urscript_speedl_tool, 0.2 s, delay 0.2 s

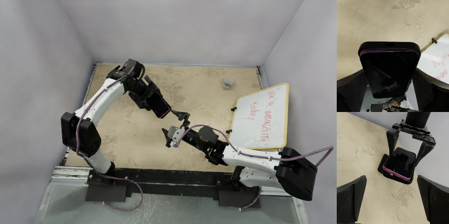R -5 685 339, -84 0 54, 41 -64 65, 88. L -73 717 469, 42 87 27, 69 -49 53, 75. Camera 910, -1 87 49, 100 1 0

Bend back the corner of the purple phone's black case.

speedl(in_tool([-0.008, 0.017, 0.099, -0.07, -0.35, 0.52]), a=5) # right
rq_move(16) # right
speedl(in_tool([0.032, -0.024, 0.019, 0.18, 0.19, -0.26]), a=5) # left
rq_move(156) # left
